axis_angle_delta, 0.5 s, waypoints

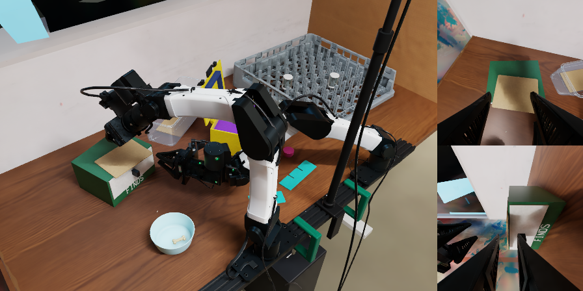R 389 311 111, 87 50 1, 1 0 -100, 25. L 441 404 232, 69 22 -69, 30 -96 -1, 60. Camera -356 698 881, 58 -48 -66, -63 -77 0

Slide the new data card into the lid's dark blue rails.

right position: 3.6 1.5 0.4; rotation: 0.88 -0.43 -0.21 0.3; gripper: 2.6
left position: 0.0 0.0 0.0; rotation: 0.77 0.49 0.42 0.1; gripper: 6.0
